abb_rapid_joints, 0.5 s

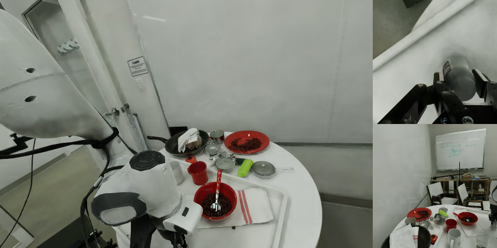R joints -21 23 -2 -149 13 171 -9, 376 -183 59, -1 0 -100, 45 89 -1, 38. Camera 290 -461 566, 57 72 -39, 70 -68 -24
MoveAbsJ [-20.7,22.8,-2.4,-148.7,13.4,170.5,-9.1], vmax, fine, tool0;
g_MoveTo 38.5;

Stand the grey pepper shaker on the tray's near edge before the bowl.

MoveAbsJ [-22.8,25.6,-0.4,-147.7,14.6,172.6,-11.0], vmax, fine, tool0;
g_MoveTo 67.8;
